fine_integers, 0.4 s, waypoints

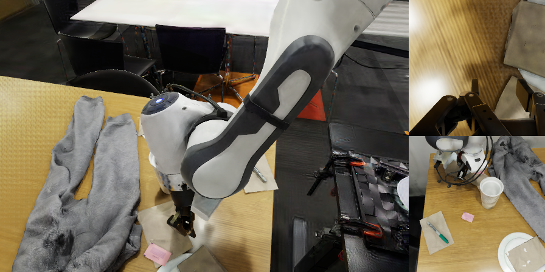R 551 186 59, -22 15 -96, 34 94 7, 50. Camera 472 428 646, 17 -67 -73, -97 -24 -1
55068,18577,5918,-4845,-28514,-1650,5050

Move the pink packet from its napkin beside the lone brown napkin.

63149,25697,4305,-3189,-31215,16,5009
